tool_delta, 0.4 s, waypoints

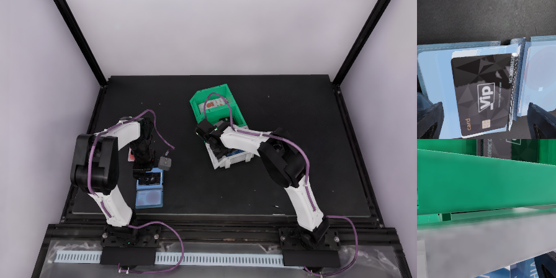R 69 939 524, 28 86 42, 87 -41 27, 72. L -253 929 398, 2 96 -29, 4 -29 -96, 68. Camera 970, -2 86 51, 100 2 0

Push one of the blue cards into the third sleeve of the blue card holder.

R499496498503498500502 L497499504502498499499
